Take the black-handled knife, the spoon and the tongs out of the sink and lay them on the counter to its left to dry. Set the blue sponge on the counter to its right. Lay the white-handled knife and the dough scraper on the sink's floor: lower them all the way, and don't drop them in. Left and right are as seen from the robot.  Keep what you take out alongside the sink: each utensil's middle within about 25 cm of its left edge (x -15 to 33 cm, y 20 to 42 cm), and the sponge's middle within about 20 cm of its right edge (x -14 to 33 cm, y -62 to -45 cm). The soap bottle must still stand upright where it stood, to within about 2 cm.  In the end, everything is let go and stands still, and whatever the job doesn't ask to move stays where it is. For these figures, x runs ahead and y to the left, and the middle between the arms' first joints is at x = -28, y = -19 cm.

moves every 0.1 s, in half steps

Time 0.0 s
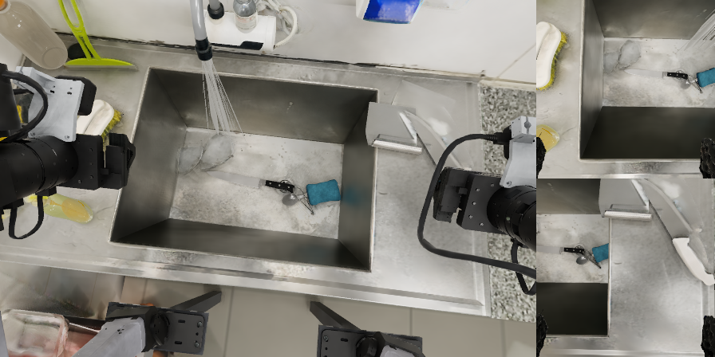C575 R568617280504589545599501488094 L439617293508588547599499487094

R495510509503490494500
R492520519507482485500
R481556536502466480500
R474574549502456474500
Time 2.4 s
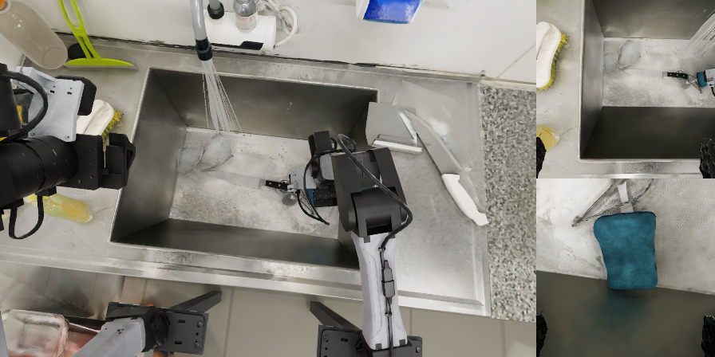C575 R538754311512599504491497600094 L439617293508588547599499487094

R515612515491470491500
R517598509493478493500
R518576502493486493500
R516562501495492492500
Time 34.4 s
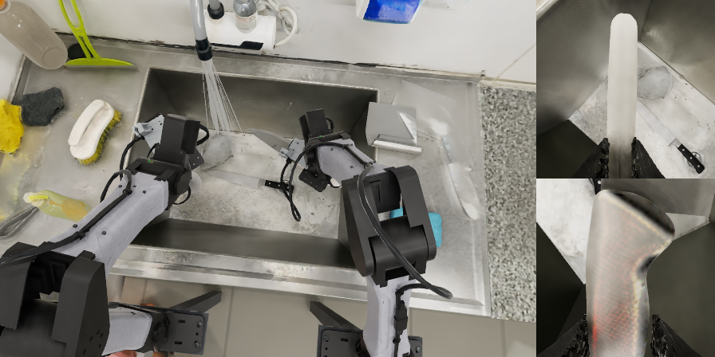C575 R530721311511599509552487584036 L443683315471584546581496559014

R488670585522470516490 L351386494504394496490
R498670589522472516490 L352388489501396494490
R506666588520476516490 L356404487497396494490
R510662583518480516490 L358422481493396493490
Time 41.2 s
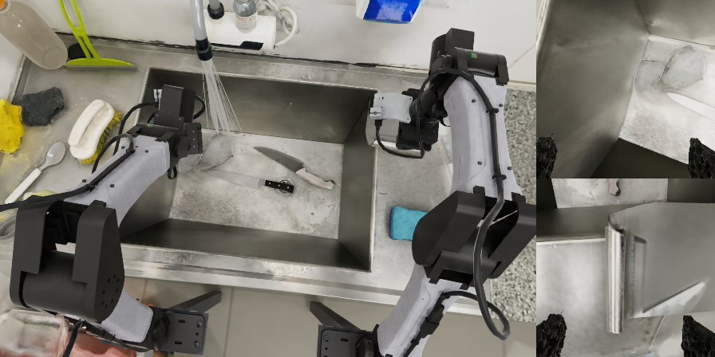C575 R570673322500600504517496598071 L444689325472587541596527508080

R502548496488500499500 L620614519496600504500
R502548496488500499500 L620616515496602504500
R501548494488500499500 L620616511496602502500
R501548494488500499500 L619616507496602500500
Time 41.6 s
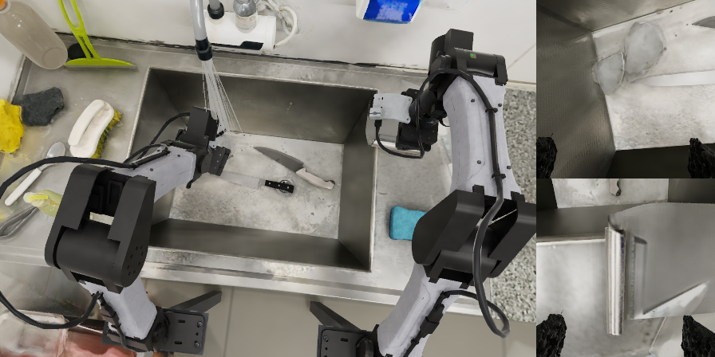C575 R570674322500600503517497598071 L458708324489591540588528461080

R501542494490500499500 L617616501494602501500
R502530496492500499500 L616618497492602501500
R502512498 L616616499494602499500
L619612507495602494500
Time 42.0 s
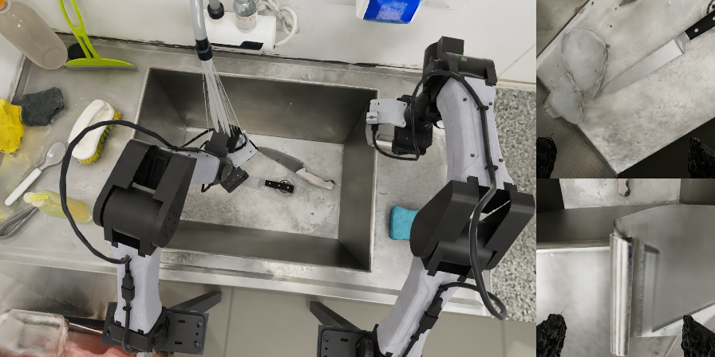C575 R569680321499600499517501599071 L472728320504596529560521423080

R502494502 L617616501493602495500
R502494502 L612622494489602495500
R502494502 L607630486488600495500
R502494502 L602636475484598495500
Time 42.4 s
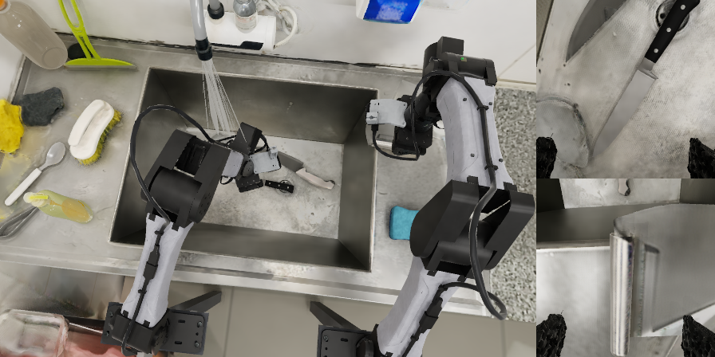C575 R570680321499600499517501599071 L487746323516597520520516403080

R500494502 L589638468482588498500
R500494502 L579638465482576500500
R500496500 L561624466486556499500
L549612469490540497500
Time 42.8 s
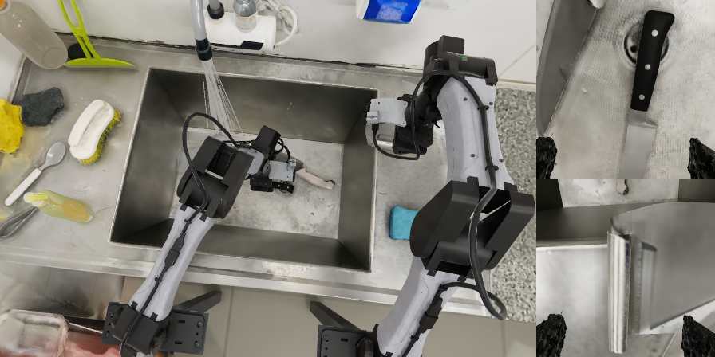C575 R570679322500600499517501599071 L499765324520598510488512401080

L533590471492526497500
L528576477496518496500
L520552476496514496500
L518536472496510496500
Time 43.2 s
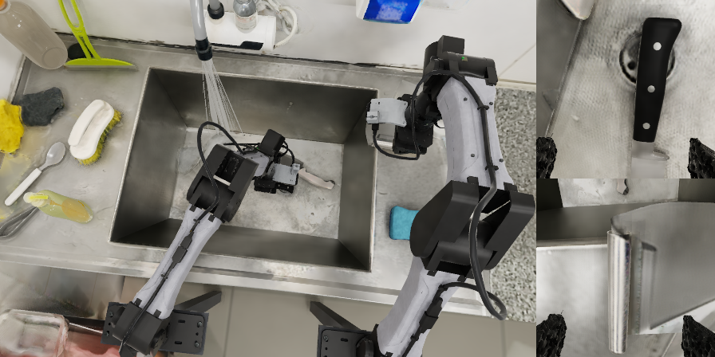C575 R570679322500600499517501599071 L502773326520598509483512402080

L511526469494510497500
L511524469494508497500
L511524469494508497500
L511526469496508496500
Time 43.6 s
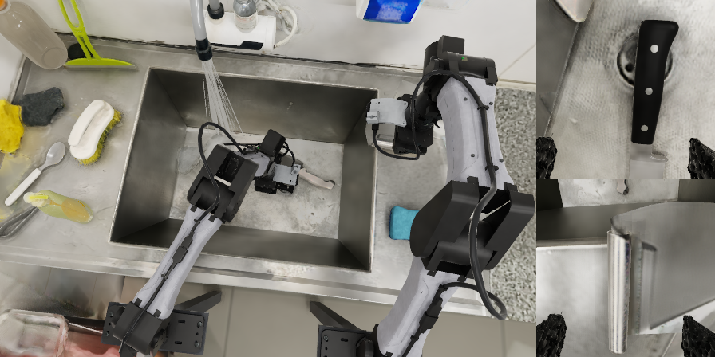C575 R570679322500600499517501599071 L502774325520598507482511402080

L510524473496508496500
L506516481498506496500
L503508494
L503500506
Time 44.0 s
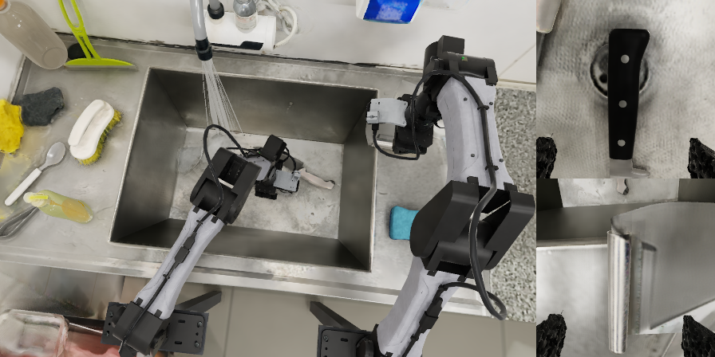C575 R570679322500600499517501599071 L503777321521598504479509403080

L501498506
L498498504
hold
hold
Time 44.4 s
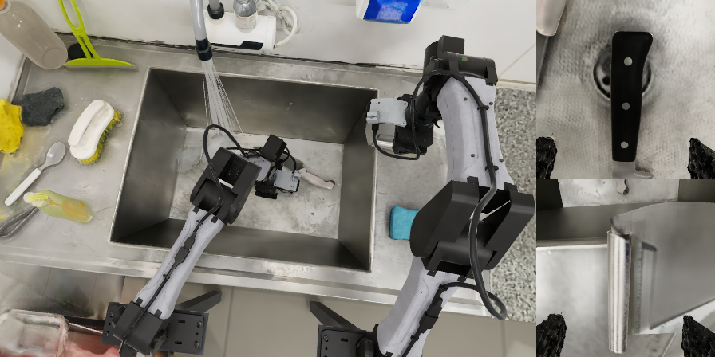C575 R570679322500600499517501599071 L503777321522597505478510403080

hold
hold
hold
L500498502
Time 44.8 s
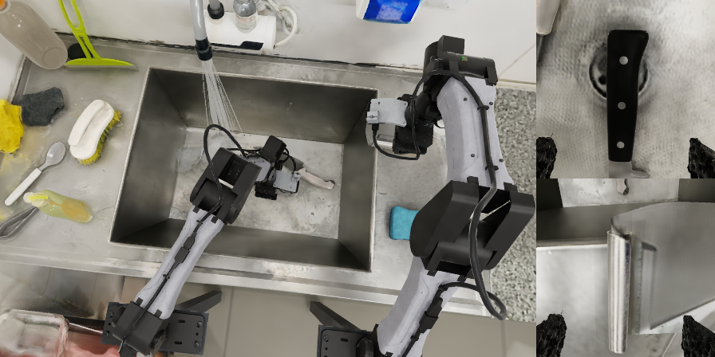C575 R570679322500600499517501599071 L503777320522597504478509403080

L502496504
L502496504
R506516503502500500500 L504512498
R513534507506500499500 L503528494500504500500
R513546507506500499500 L505538493
R515546515510500499500 L507548493
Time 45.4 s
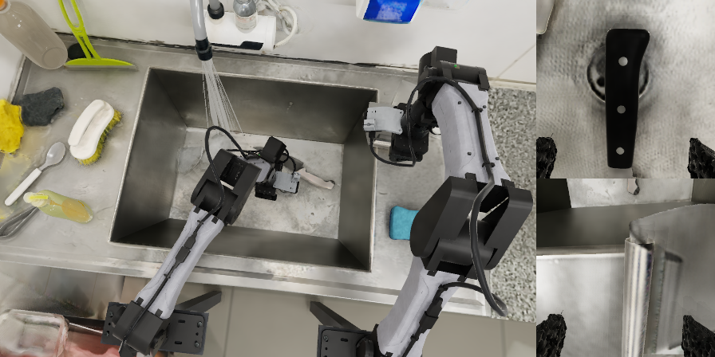C575 R569685318499600495517505598071 L503780320522597504478509403080

R516532523512500497500 L507542493
R514528523512500499500 L512532497
R512522523510500499500 L512524501
R512522517508500499500 L510520503
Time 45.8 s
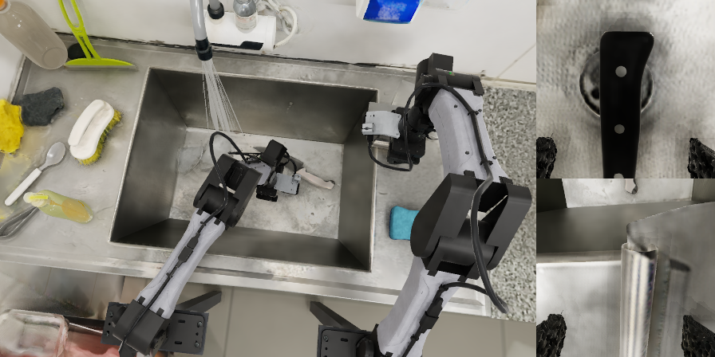C575 R570689319500600496518504598071 L504784321523597506477511403080

R512520517508500499500 L508518497
R511522511 L503516492
R511520513 L499518484494500503500
R511520513504500500500 L496518480494500505500
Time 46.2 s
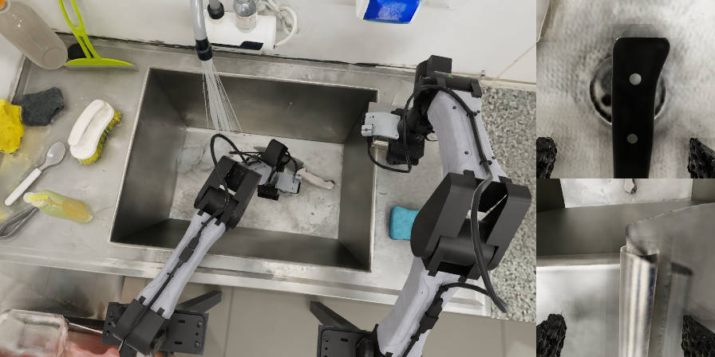C575 R570690319500600497518503598071 L505785322524597507477513403080

R511522513 L494522476492500505500
R511524511 L492524475492500505500
R511528511502500500500 L491524473492500505500
R511530509 L489526471490500505500
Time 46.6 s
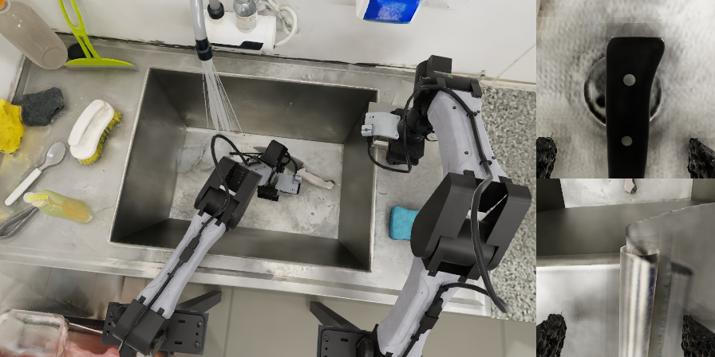C575 R570690319500600497518503598071 L505786322523597507477512403080

R509532509500500500500 L487528469490500505500
R509536509 L485532465491500507500
R509536509 L485530465491500507500
R511536509 L485530465490500505500
R511536509 L487530465490500505500
R511536509 L485530465490500505500
R509536509 L485530465491500507500
R509536509 L485530465490500505500
R509534507 L485530465490500505500
R509534507 L485530465490500505500
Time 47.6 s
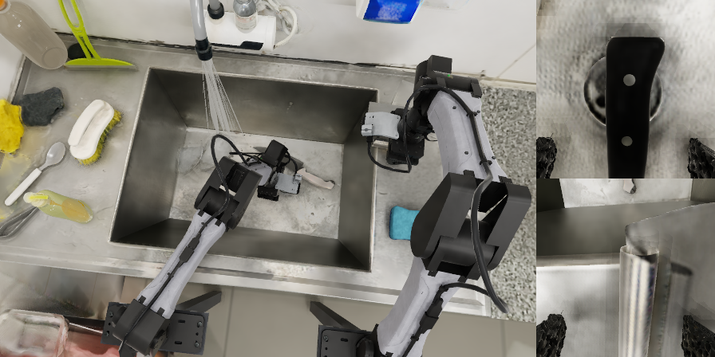C575 R570690319500600497518503598071 L505786322523597507477512403080

R504518504502500500460 L492518483492500505460
R500498498504500500460 L498506498496500502460
R497498490500500500460 L500504502496500502460
R496498478494500503467 L500502502498500502460
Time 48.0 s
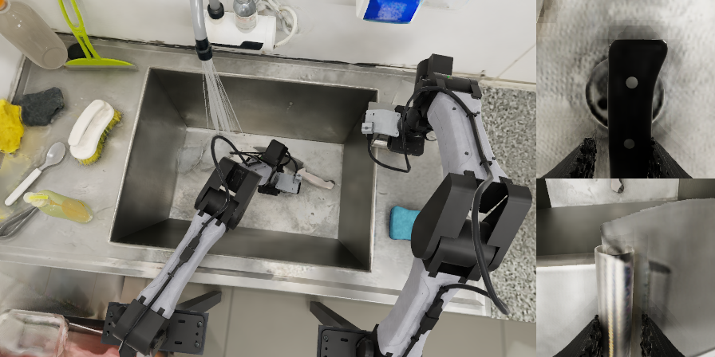C575 R571690321501600502517498598020 L505786322524597506477512403028

R496498478494500503476 L496506496496500502466
R496498482494500503484 L493508491496500504477
R496498482494500503484 L495508492496500504477
R496498482494500503484 L495508492496500504477
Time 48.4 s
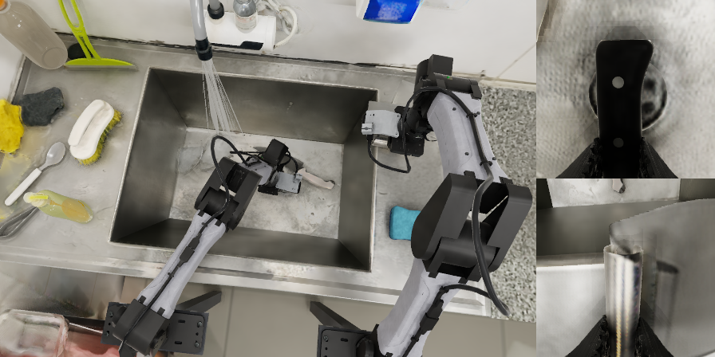C575 R571690321501600502517498598016 L505786323524597506477512403023

R496498482 L505468512502500500490
R496498482 L515428531508500497490
R497498484 L509392527506496501490
R497498484 L510356539510492501490
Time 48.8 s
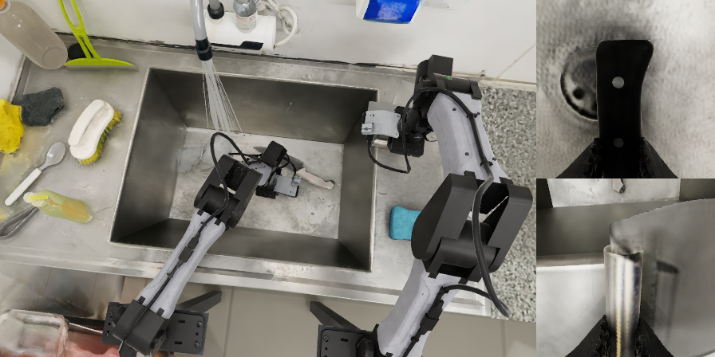C575 R570690321501600502517498598016 L503783318521598501477506403023

R496464478 L497312551515476511490
R495430472 L481284552518460520490
R494396474498500500490 L447272533517442533490
R492362483504500500490 L421276509512430543490
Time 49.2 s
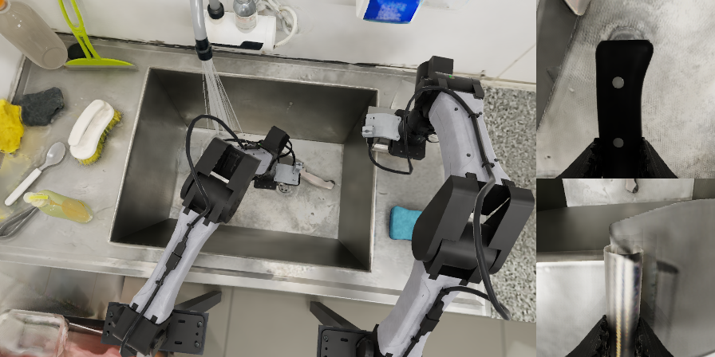C575 R570688317500600496517504598016 L499755320511599507492508401023

R470354505520496496490 L396286487508422547490
R447356519535490493490 L381294475507416552490
R393408512537482491490 L368300466509414549490
R344462506533474489490 L360302465510412545490
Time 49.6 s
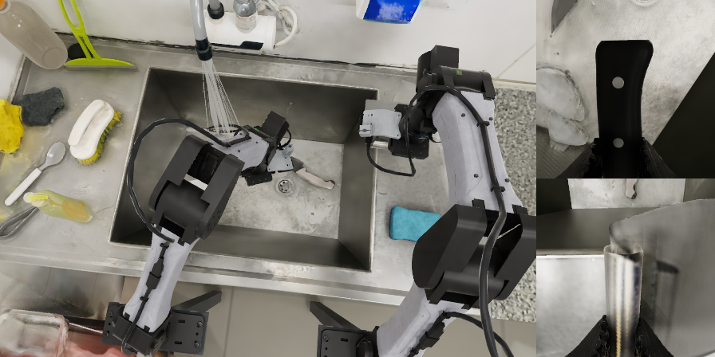C575 R561675313501600502511498599017 L486727316489599507525510404023

R320542512523470490490 L350310467513408537490
R326592526519472492490 L339316473517404529490
R357620535522476496490 L334336469522398518490
R377638541522478500490 L340354462525396510490
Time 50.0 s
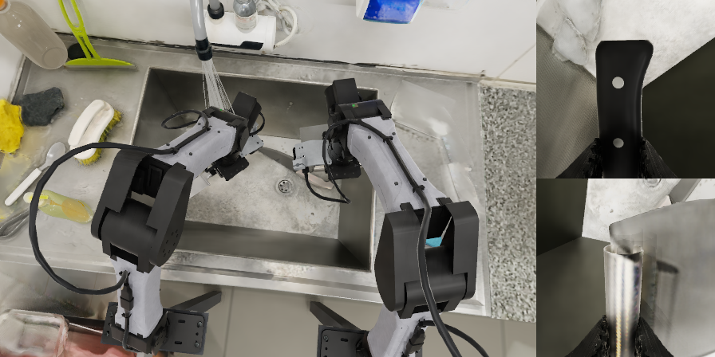C575 R533692306504600499488501599017 L466702313479598506564518426023

R399658537520480502490 L359378457524396504490
R407664537520480504490 L380394459524396500490
R413666536521480506490 L402404461522396498490
R411668534521478510490 L418408459518394496490
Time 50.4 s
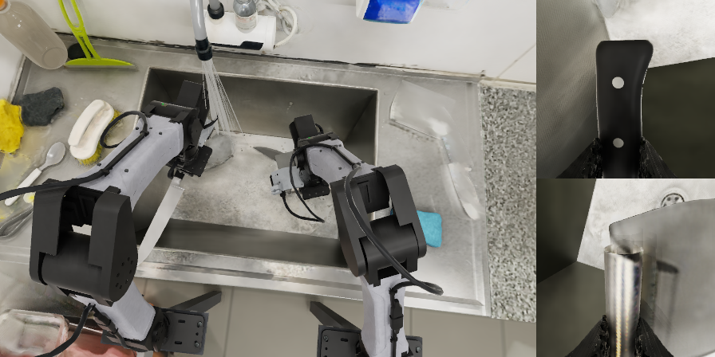C575 R523722302506600496477505597017 L449688309478598504592522468023

R415670532519478510490 L439404451516392495490
R420674527515478513490 L453398444514390495490
R424670529513478513490 L463386427514390495490
R421664537515478515490 L468376415516390497490
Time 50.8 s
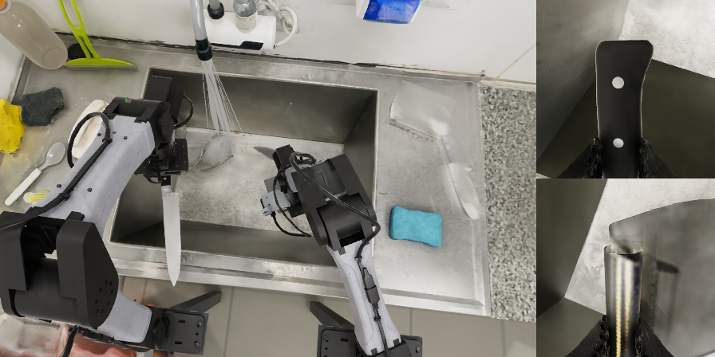C575 R517753295508599493467509594016 L442677302481598498597519517023

R426642545518482516490 L465372383516390497490
R430628543516484517490 L465374355514390497490
R442602541513488515490 L452386324510394497490
R450584541513492513490 L444402304504398496490
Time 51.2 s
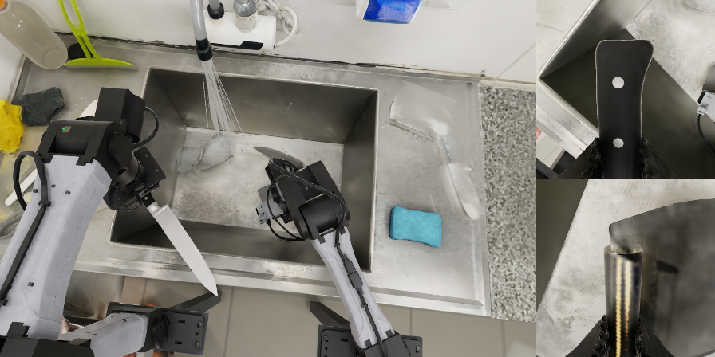C575 R514776295506600494462508592017 L437658284486599501577511563023

R455560538513494513490 L421424312503406494490
R457544538511494513490 L406438328505412493490
R457530538511494513490 L387466366501424494490
R459522536511496511490 L382488400499440494490
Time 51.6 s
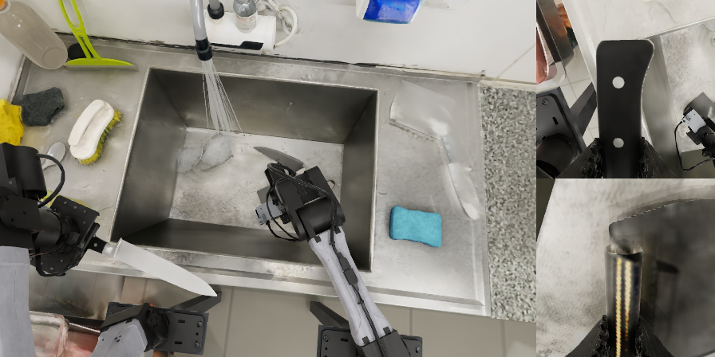C575 R513784297506600495461506592017 L419648261490599500536504593023

R461516532509496511490 L361506432500452498490
R464514527509496509490 L339512454506458503490
R469514517507496509490 L311528481509464515490
R475514508505496508490 L290536505513470527490
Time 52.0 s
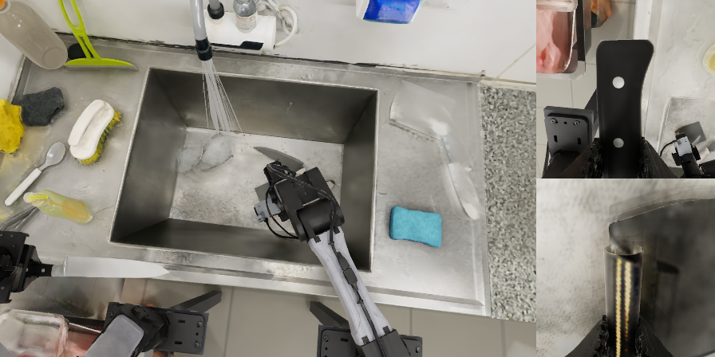C575 R511785299504600497461504592017 L395654251496600494505506600023

R476516504505496506490 L302556530509480535490
R478516502503496506490 L315568541504484540490
R480518498503496506490 L358574553498490540490
R481520494 L385572557492490539490
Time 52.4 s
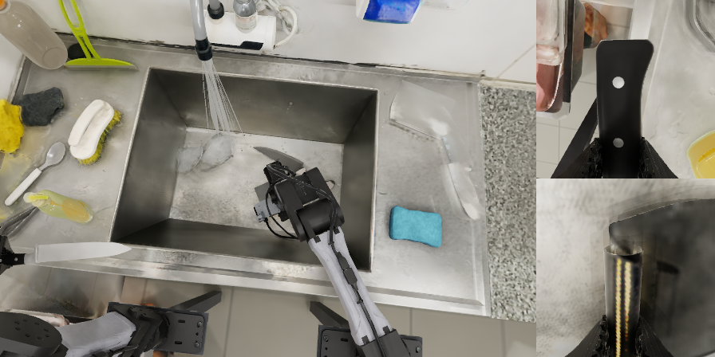C575 R511785299503600498461503592017 L373669257491599493498506600023

R483522491500496504490 L420564549491492535490
R487522487 L447562539493494529490
R487522487 L467550515494492521490
R487520487 L480540498493492515490
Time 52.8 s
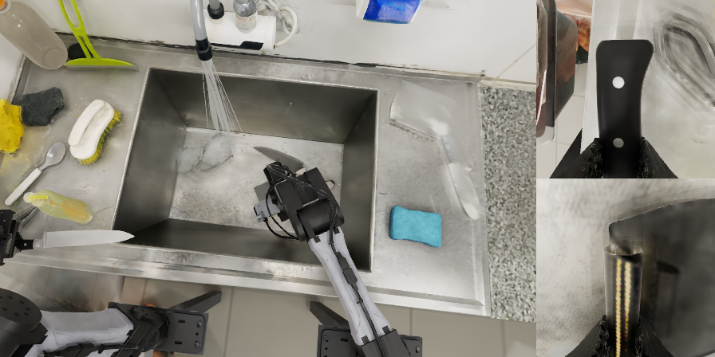C575 R510786299502600499461502592017 L369681263487599491498509600023

R489520487 L481520492493492515490
R489520487 L483506491495494514490
R489520487 L481496492495494516490
R489520487 L483494491495494514490
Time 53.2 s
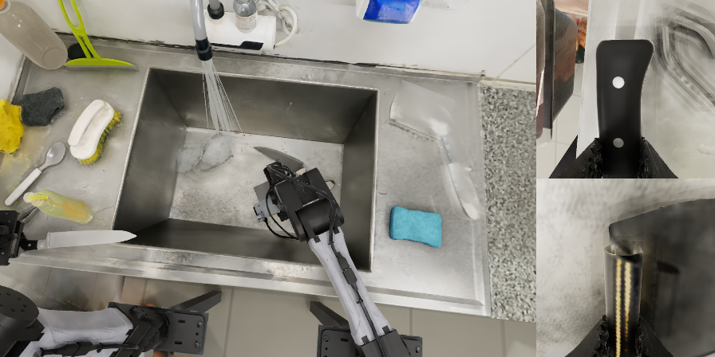C575 R510786300502600499461501592017 L369683263487599490497510600023

R491518485 L483494491495494514490
R492514483 L485494491495494512490
R494514480494498501490 L487494491495496512490
R494514482494498501490 L489492495497498510490
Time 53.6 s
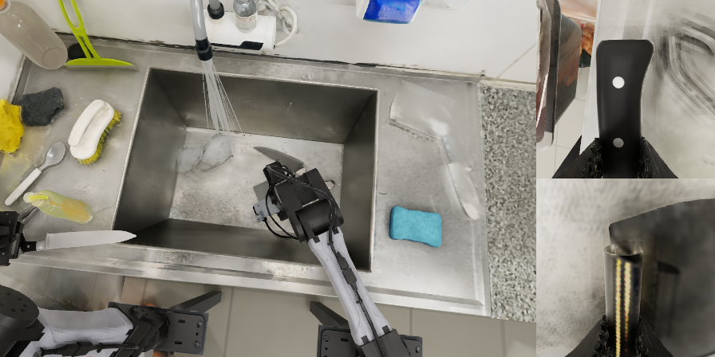C575 R510787300502600500460501592017 L368684262484598488495512599023

R494514482494498499490 L492492497499498506490
R494514480 L494490501
R496514478 L496490500
R496514478 L496490502
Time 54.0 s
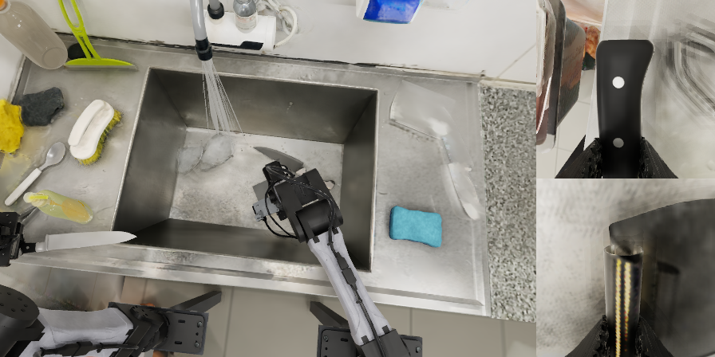C575 R509787300502600500460501592017 L367684262482597486494513599023

R496514478 L496490502
R496514478 L498490502
R498514478 L498490502
R498514478 L496492502
R498514478 L498496502
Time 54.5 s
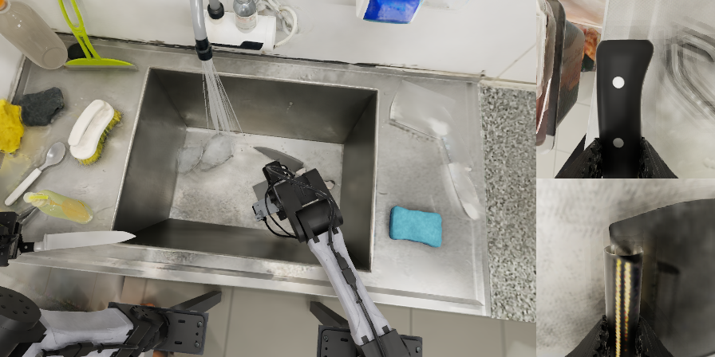C575 R509787300502600500460501592017 L367683262481597487494512599023

R498514478
R498514478 L498498504
R498514478 L498498502
R498514478 L496498502
R498514478 L496498502
R498514478 L498498504
R498514478
R498514478
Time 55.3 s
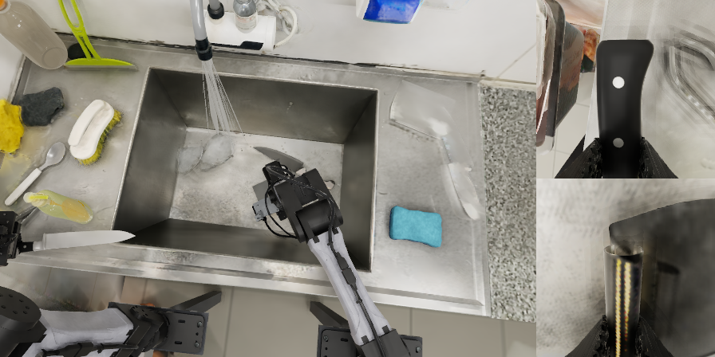C575 R509787300502600500460501592017 L367683262481597487494512599023

R496514478
R498514478 L496514504502502502490
R498514478 L493528509502504504490
R498514478 L497536506
R498514478 L504546502500504498490
R498514478 L513550493495504492490
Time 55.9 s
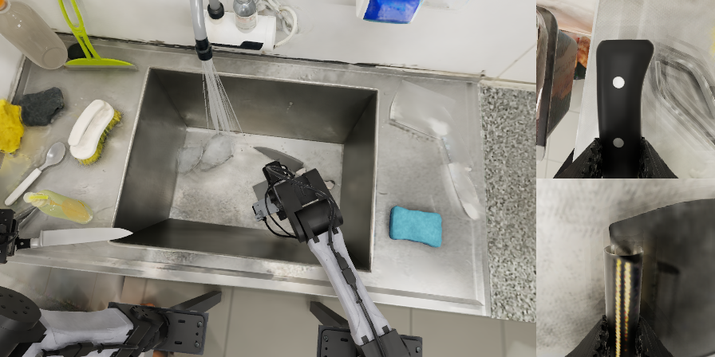C575 R509787300502600500460501592017 L364683264477597490494509599023

R498514478 L517552490495504490490
R498514478 L519550490493504491490
R498514478 L523552488493504489490
R498514478 L525554488491504487490
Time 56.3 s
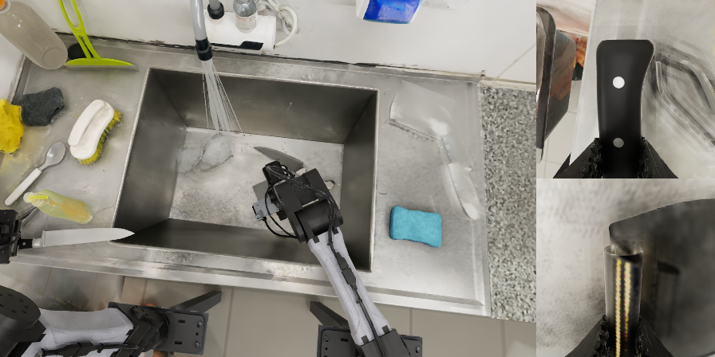C575 R509787300502600500460501592017 L364685264476597490494508599023

R498514478 L525556486491504485490
R498514478 L523552486491504485490
R498514478 L523548486491504487490
R498514478 L521542488493504489490
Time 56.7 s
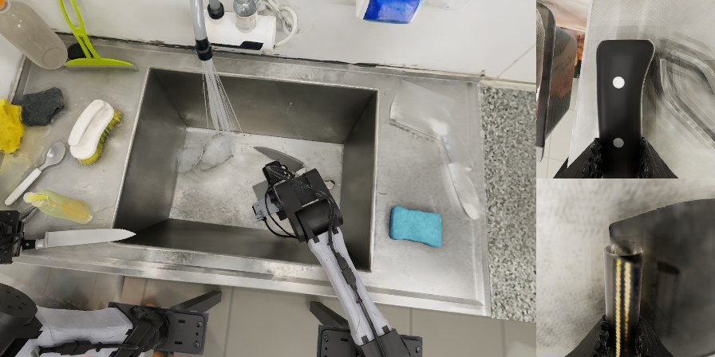C575 R509787300502600500460501592017 L365687264478597489494510599023

R498514478 L521538488493504489490
R498514478 L521540488493504489490
R498514478 L523540488493504489490
R498514478 L521534488493504491490
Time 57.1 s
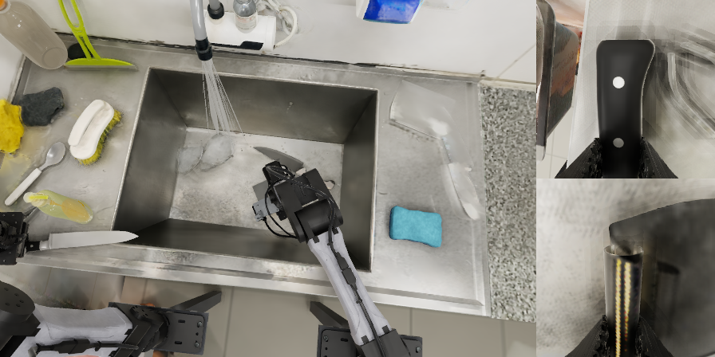C575 R509787300502600500460501592017 L366689263480597488495511599023

R498514478 L513520493495502494490
R498514478 L512514495497502494490
R498514478 L512514495497502494490
R498514478 L512514495497502494490
R490490505502498502490 L502492500502502500490
R485466534509498505490 L494470503505502506490
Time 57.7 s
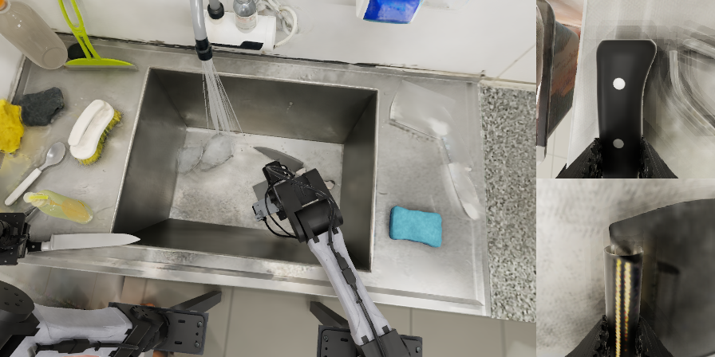C575 R509787300502600500460501592017 L366690263480597488496511599023

R485466534509498505536 L494470503505502506523
R485468532507498505536 L494472505505500506523
R483468536509498505528 L492472505505500506520
R480470544511498507500 L492470505507498505500
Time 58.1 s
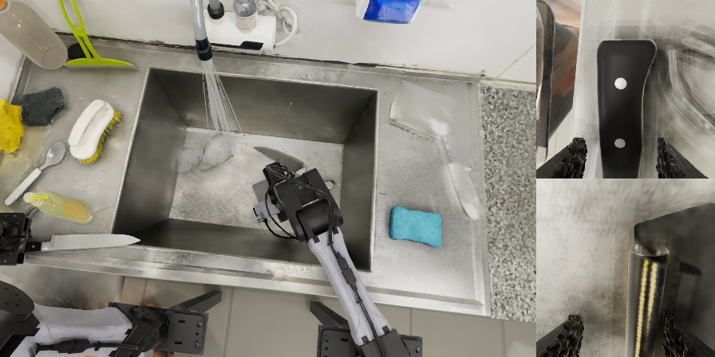C575 R510786299502600498460503591051 L366690263480597488497512599044

R480470544511500507500 L492470505507498505500
R480470544511500507500 L493470507507498505500
R480470542511500507500 L495472507505500506500
R478452544511500507500 L500462502
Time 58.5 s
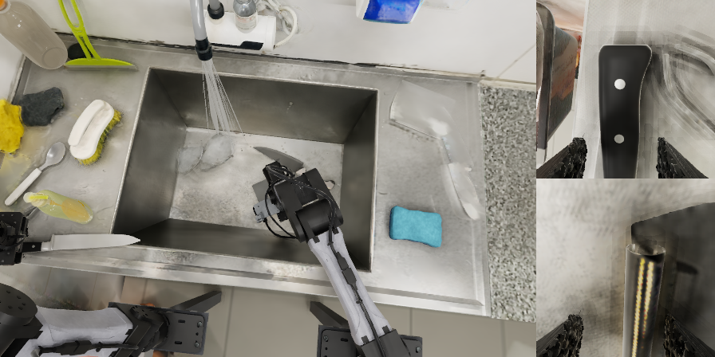C575 R510786300502600499459502591051 L365687263478597489496510599044

R478436542511500507500 L508454497500500498500
R484412528509500505500 L509438483502498498500
R493400509 L506428473504496500500
R499378494498500502509 L515422444506496499515
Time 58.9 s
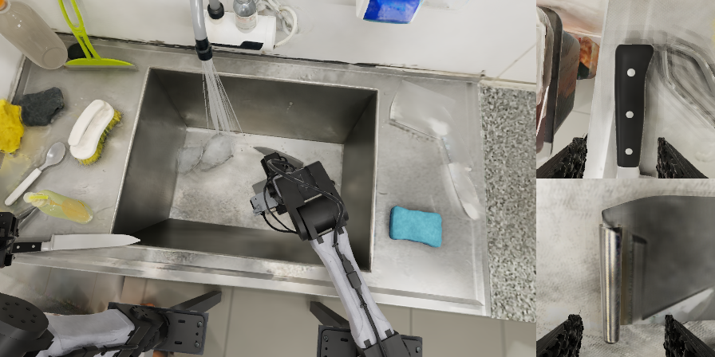C575 R508772304500600503459498591053 L366678261476597491496508600048

R501362492498500500509 L523422418506494497515
R503346488496500500505 L529422423499498494508
R506338477492500499500 L539432440491504489500
R513340467488500497500 L530458473487508485500
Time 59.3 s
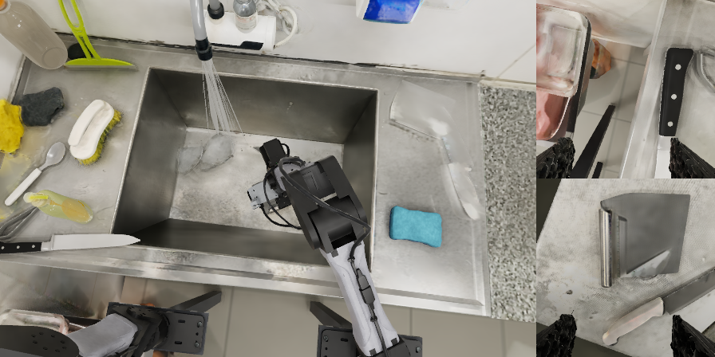C575 R507746306499600507459494591059 L369665251475597492492507599059

R516344458484500495500 L509470493489508485500
R520346450481500494500 L502484500491506489500
R519346448479500494500 L502500500493504491500
R519348446479502494500 L506514497493502489500
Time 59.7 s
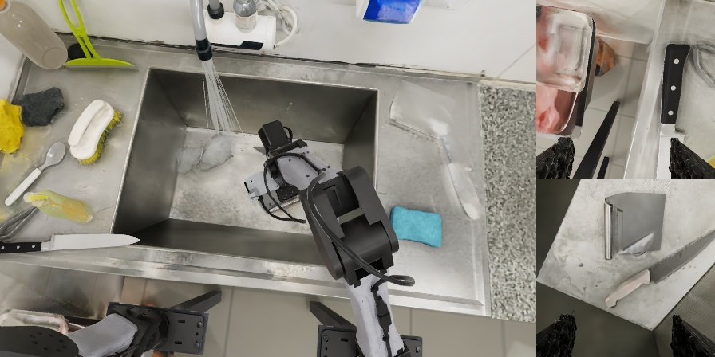C575 R507719305498600507458493591059 L369660250477597491495508600059

R521350446479502492500 L504516500493502491500
R518360452481502494500 L502516500493502493500
R513366465486502495500 L498514502495502494500
R510380475490502497500 L498510500496502496500
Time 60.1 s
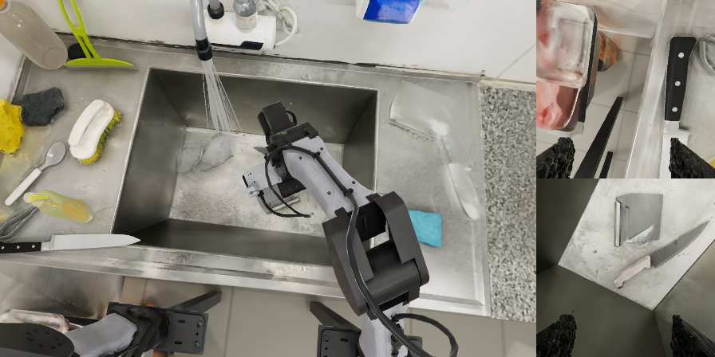C575 R508696303499600505458495591059 L370662250480597489496510599059

R508396477490500497500 L496502500
R508434479488500495500
R507466483488502495500
R507488483488502495500
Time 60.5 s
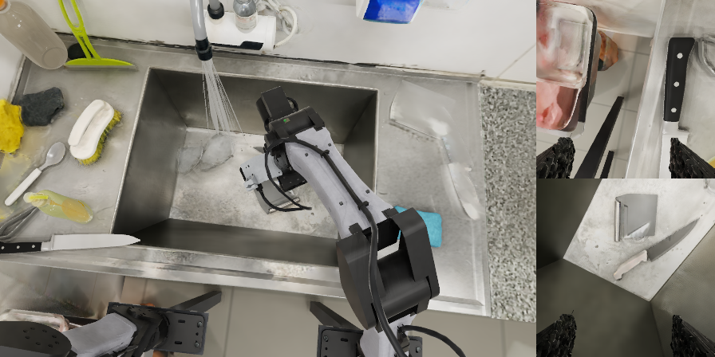C575 R507685303499600504458496591059 L369662251480597489496510599059

R507496483489502495500
R507500487490502497500
R505502489492502497500
R505502491492502497500
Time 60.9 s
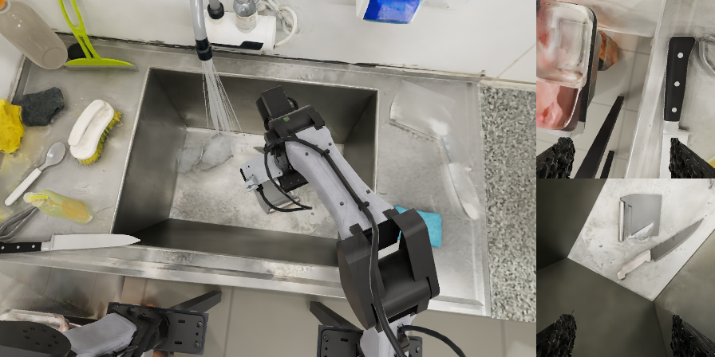C575 R508685302500600503458498591059 L369662251480597489496510599059

R505502491494502497500
R503504492494502497500
R503508492494502497500
R504508496
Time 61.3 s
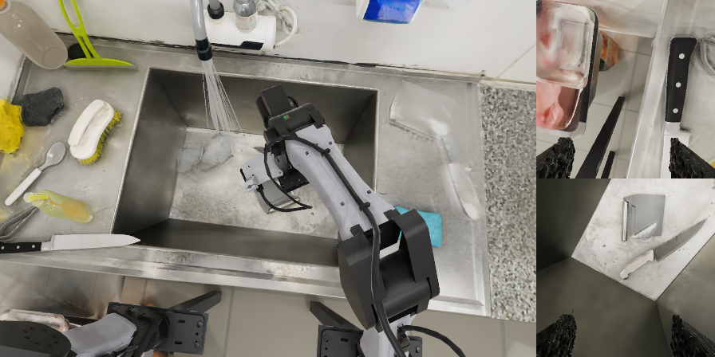C575 R508684302500600501458499591059 L369662250480597488496511599059

R502510498
R502512498
R502510498
R500504500
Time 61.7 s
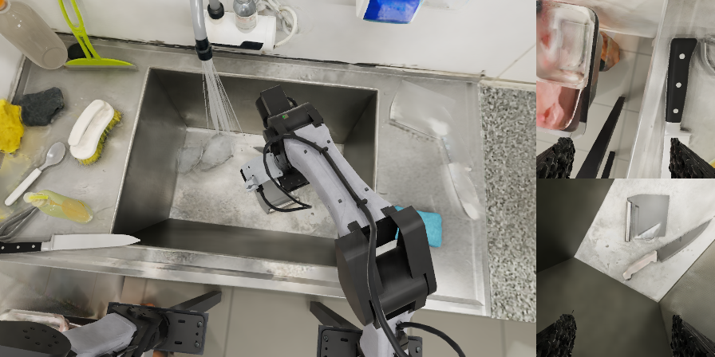C575 R508685301501600499458501591059 L369662250480597488496511599059

hold
hold
hold
hold
hold
